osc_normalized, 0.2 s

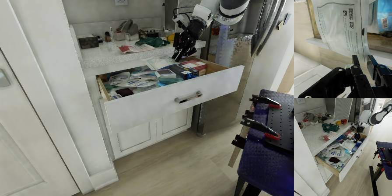R 535 26 16, 26 61 -75, -42 -63 -66, 19. Camera 236 605 194, 55 -66 -51, -79 -61 -6

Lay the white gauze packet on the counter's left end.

[0.033, 0.034, 0.046, 0.003, -0.018, -0.049, 1.00]
